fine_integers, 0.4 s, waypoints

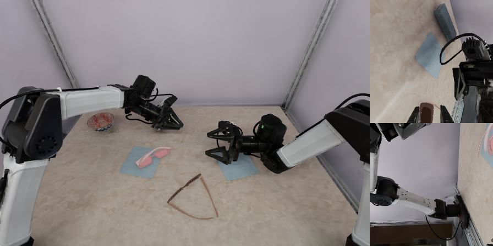R 306 -78 157, 1 100 -1, -2 -1 -100, 79. L 412 28 146, -7 -86 -51, -38 -45 81, 19. Camera -87 3 579, 76 0 -64, 0 -100 0
30568,-7829,15651,-15789,228,103,7942,41167,2797,14553,20635,-4518,1618,1861

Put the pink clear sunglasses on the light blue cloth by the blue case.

30573,-7839,15656,-15788,231,103,7814,37985,12948,9259,26740,-11834,614,3130
